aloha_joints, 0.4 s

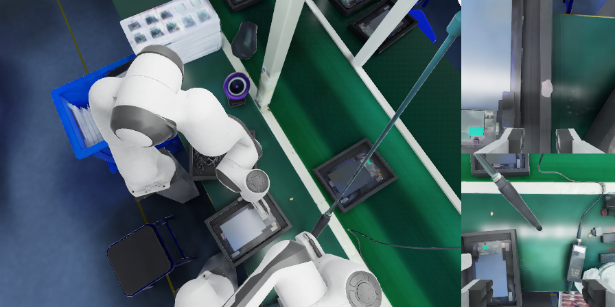R joints 0 -38 0 -158 -1 121 45, 334 -283 308, 2 -1 -100, 1 -100 1, 78. L joints 0 15 -38 -153 27 163 157, 293 -5 72, -2 -2 -100, -10 99 -2, 27. Camera 174 -65 1072, 13 24 -96, 89 -46 0
[-0.004, 0.261, -0.657, -2.666, 0.471, 2.840, 2.733, 0.35, 0.001, -0.671, -0.002, -2.761, -0.018, 2.109, 0.780, 1.00]

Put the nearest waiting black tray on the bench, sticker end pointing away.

[0.119, 0.247, -0.774, -2.626, 0.489, 2.762, 2.741, 0.35, 0.001, -0.671, -0.002, -2.761, -0.018, 2.109, 0.780, 1.00]
